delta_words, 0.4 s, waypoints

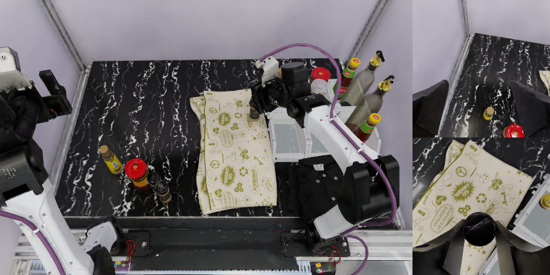R 145 752 585, -52 55 66, 79 1 61, 40. L -372 491 409, -21 20 96, 98 -1 21, 86. Camera 953, -2 86 51, 100 2 0

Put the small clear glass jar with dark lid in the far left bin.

R right 114 up 17 away 95 tipaway 3 cw 31 close 40 L right 0 tipaway 0
